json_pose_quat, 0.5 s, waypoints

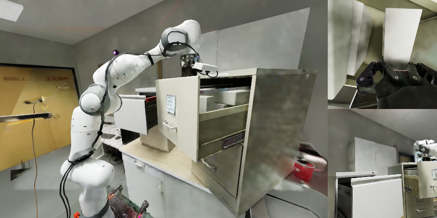R 358 -341 629, -3 4 -100, -96 27 4, 57. Camera -176 -552 734, 81 54 -23, 54 -84 -5
{"arm": {"position": [0.358, -0.341, 0.629], "rotation": [0.000, -0.605, 0.796, 0.025], "gripper": 0.057}}

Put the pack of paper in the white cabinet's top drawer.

{"arm": {"position": [0.336, -0.323, 0.810], "rotation": [0.085, -0.498, 0.831, -0.231], "gripper": 0.017}}
